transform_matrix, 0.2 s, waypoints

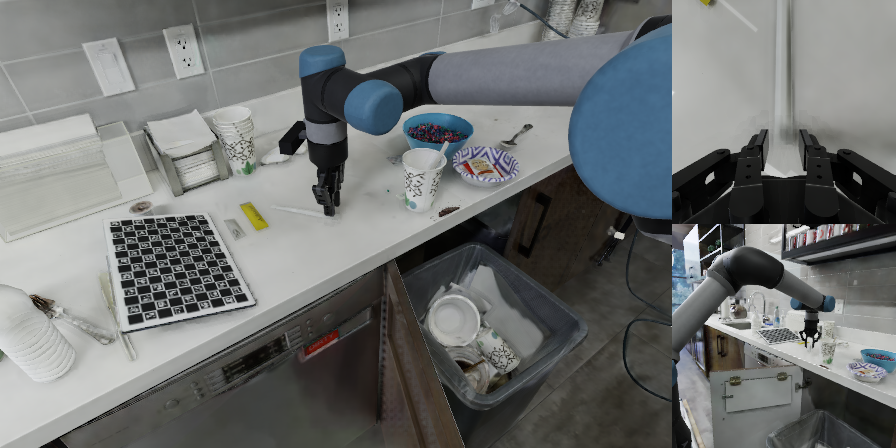R 749 199 37, -1 0 -100, 65 -76 -1, 29. Camera 179 514 524, 67 -38 -64, -52 -85 -5
matrix: 0.764 0.645 -0.009 0.749 0.645 -0.764 -0.001 0.199 -0.007 -0.005 -1.000 0.037; gripper: 0.029

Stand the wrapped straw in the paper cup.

matrix: 0.768 0.641 -0.001 0.748 0.641 -0.768 0.000 0.201 -0.001 -0.001 -1.000 0.022
